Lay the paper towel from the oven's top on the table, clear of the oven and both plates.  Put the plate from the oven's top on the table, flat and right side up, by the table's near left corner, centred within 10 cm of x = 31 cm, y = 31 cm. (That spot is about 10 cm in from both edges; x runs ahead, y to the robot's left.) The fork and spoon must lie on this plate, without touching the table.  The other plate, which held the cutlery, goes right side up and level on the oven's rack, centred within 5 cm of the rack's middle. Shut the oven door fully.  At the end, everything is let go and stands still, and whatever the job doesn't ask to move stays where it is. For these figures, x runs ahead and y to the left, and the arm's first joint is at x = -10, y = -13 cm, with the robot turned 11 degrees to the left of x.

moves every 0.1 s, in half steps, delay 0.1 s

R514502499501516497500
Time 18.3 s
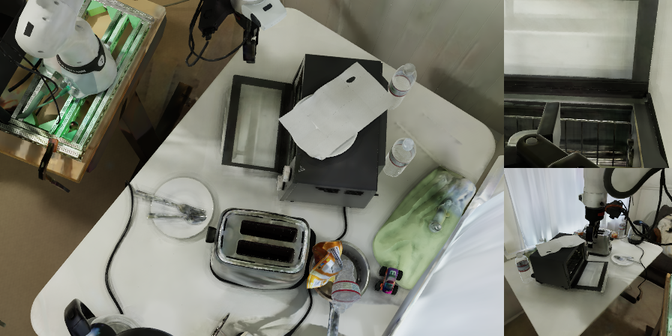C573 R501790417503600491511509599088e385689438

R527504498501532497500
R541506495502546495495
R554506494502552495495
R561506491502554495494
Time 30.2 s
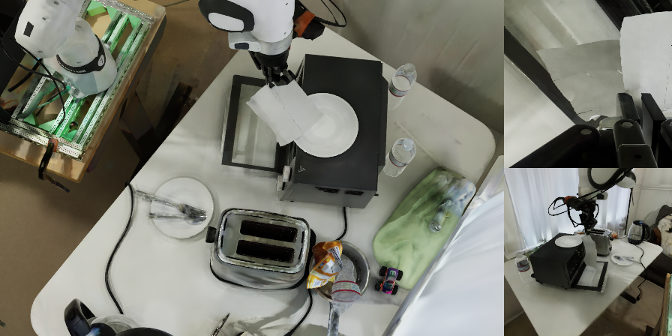C573 R510788392502600492569493428009e397690430

R433496472503488492491
R432496468503488492491
R431496465502488493491
R425498456502488493491
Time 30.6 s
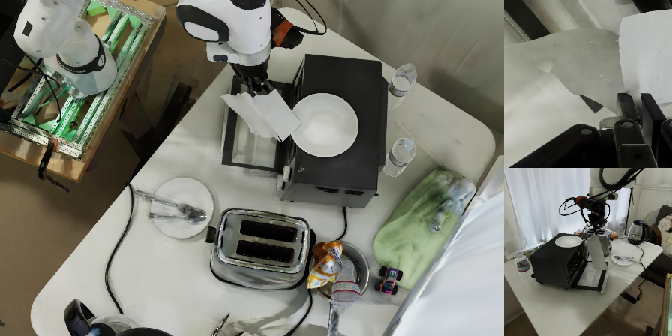C573 R499789387502600493571493430009e389689432

R442498467502490493491
R442496460501488491491
R440496455499486492491
R432498445499486492491
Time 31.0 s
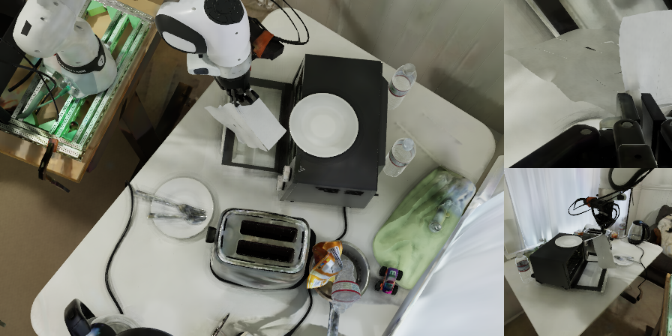C573 R490789381503600494573494432009e383689433

R446496454500488494491
R446494450500488494491
R446494444498488494491
R440496433498486494491
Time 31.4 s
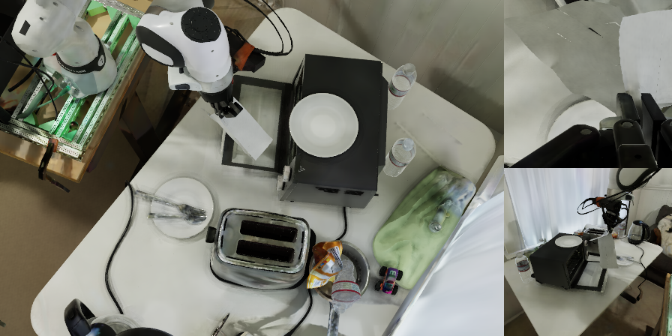C573 R481790374504600495576494435009e378689434

R452496443496488495491
R450496438496488495491
R449496434494486496491
R441496424494486496491
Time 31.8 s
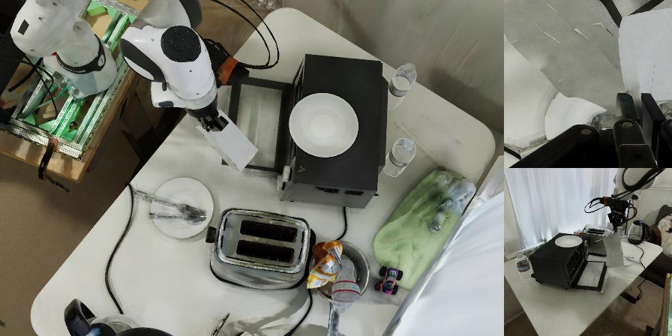C573 R473791366505600496578494437009e376689434

R452496437494488496491
R451494435496488495491
R449494434496486495491
R443496424494486496491
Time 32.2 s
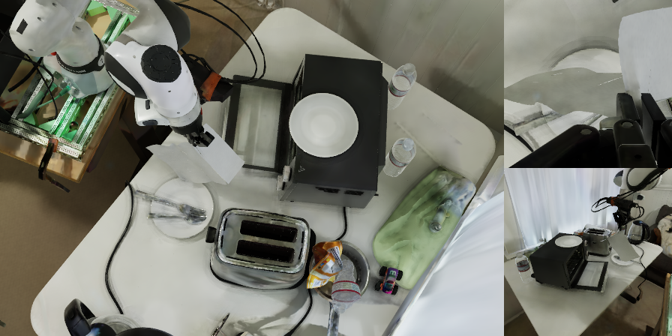C573 R466792357506600497580493440009e375689433

R451494435494488496491
R452496431495488498491
R452496426495486498491
R446498416495486498491
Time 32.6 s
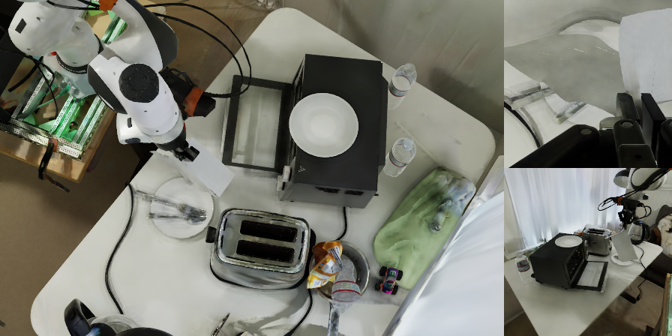C573 R458792349507600497581493442009e374690433

R458496426495488498491
R460498419494488500491
R464500413494486500491
R462502401494486500491
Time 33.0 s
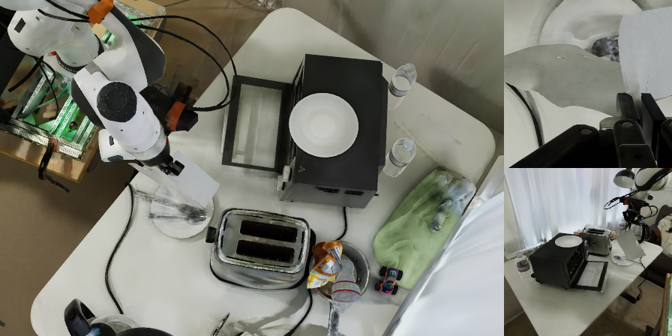C573 R450793340508600497583491446009e374690431

R469500415496488500491
R474502409496490500491
R478502405497488499491
R477504395497488499491
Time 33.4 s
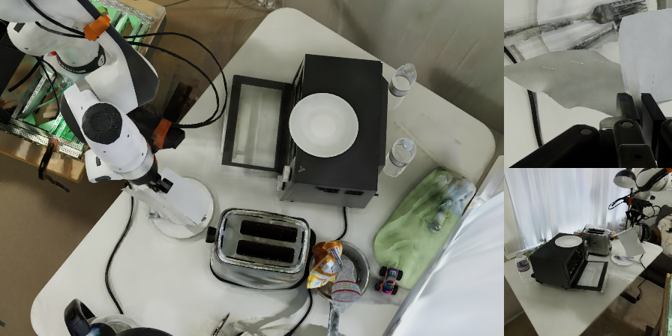C573 R444794330508600496585491449009e377690427

R483504412497490499491
R485506407497490499491
R488508402497488499491
R487508394497488499491
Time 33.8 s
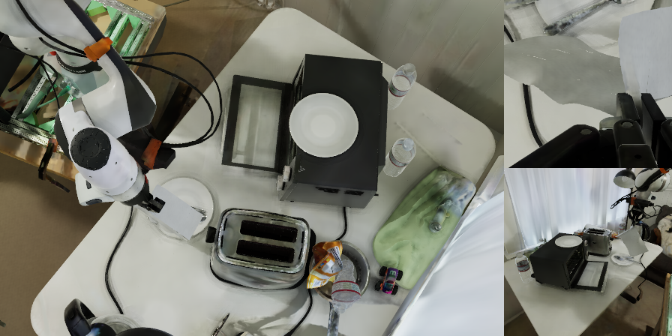C573 R441795320508600497587491452009e383690422

R488508404496488500491
R489508410496490500491
R492506419497490499491
R495504427497490499491
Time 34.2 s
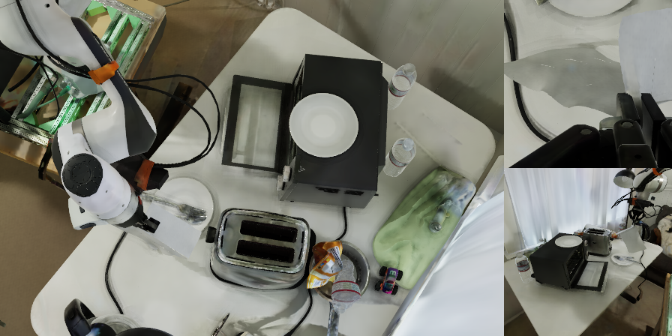C573 R438797309509600497589491454009e390691416

R496502433497492499491
R497500441497492499491
R498498449497492499491
R496496457499492498491
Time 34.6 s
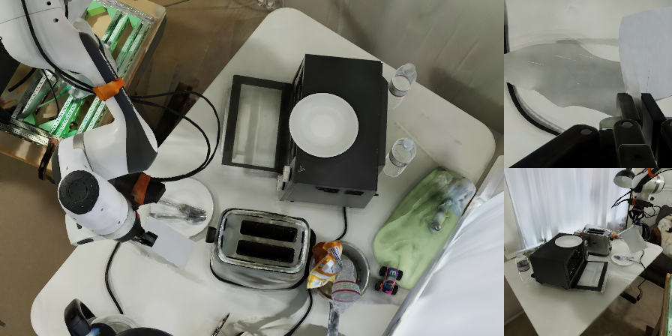C573 R437799303509600496589491456009e395693412

R497496460499492498491
R496496463499494498491
R497496465500494500491
R498496468502494499491
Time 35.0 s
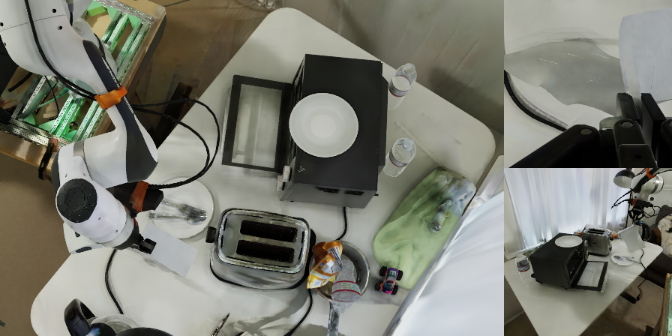C573 R436799299509600495590490457009e397694410

R499494475502494499491
R501494480501494497491
R501492485
R501492487
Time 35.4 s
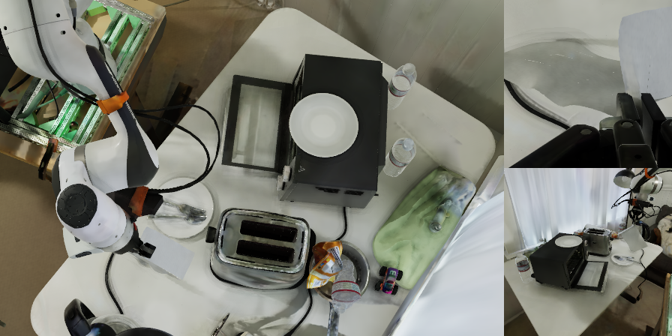C573 R436800297508600496590491458009e398695409

R501492487
R499492487
R501496491
R503498497
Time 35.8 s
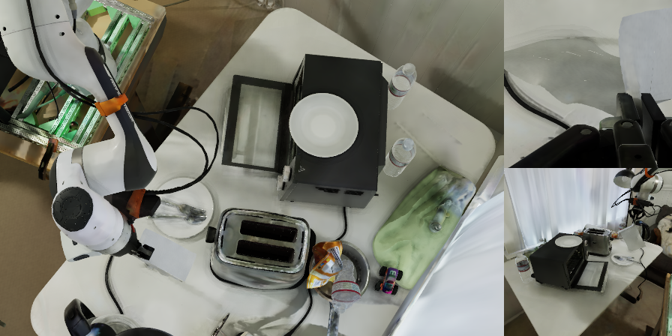C573 R436799296509599496591490459009e399695408

R504502500
R505502502
hold
hold
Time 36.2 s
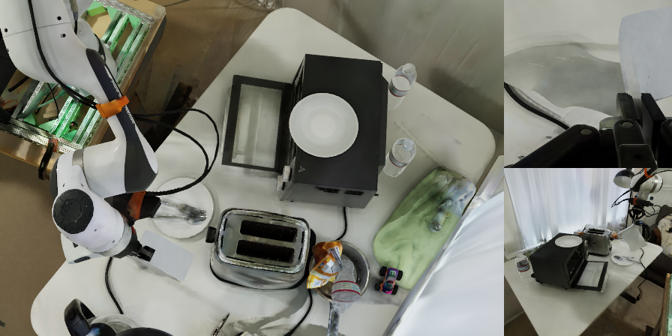C573 R436799295509599496591490460009e399695407

hold
hold
hold
hold
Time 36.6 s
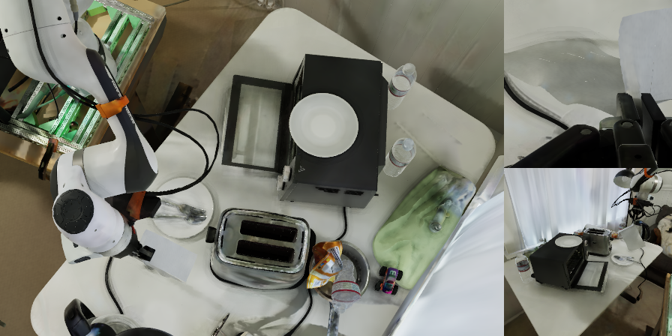C573 R436799295509599496591490460009e399695407

hold
hold
hold
hold
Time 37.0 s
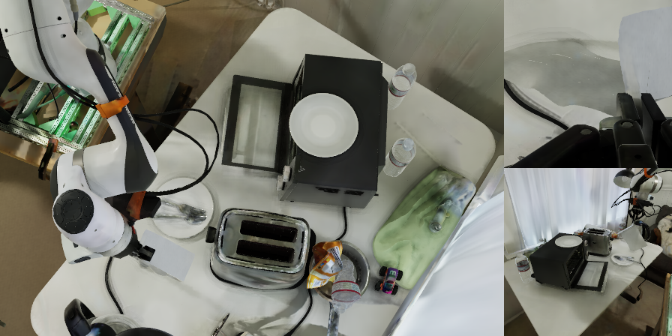C573 R436799295509599496591490460009e399695407

hold
hold
hold
hold
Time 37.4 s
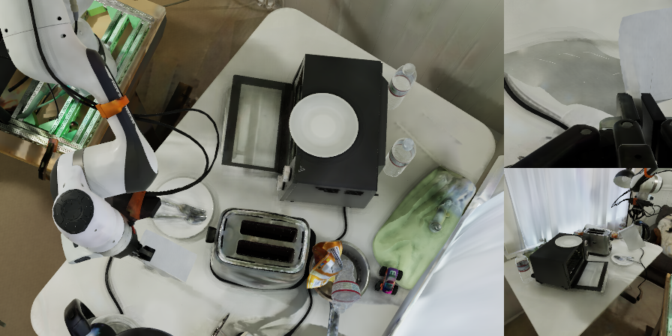C573 R436799295509599496591490460009e399695407

hold
hold
hold
hold
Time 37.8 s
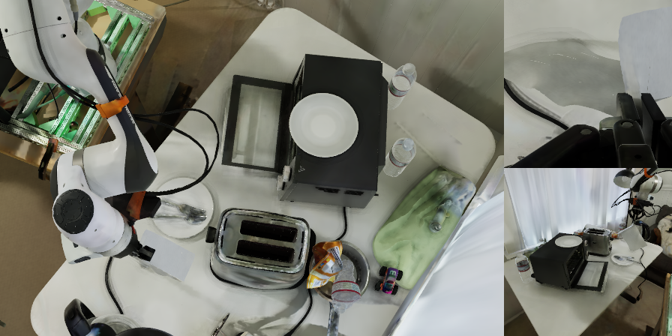C573 R436799295509599496591490460009e399695407

hold
hold
hold
hold
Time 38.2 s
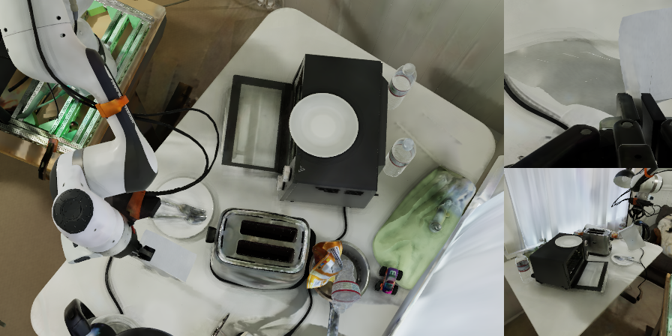C573 R436798295510599496591490460009e399695408

hold
hold
hold
hold
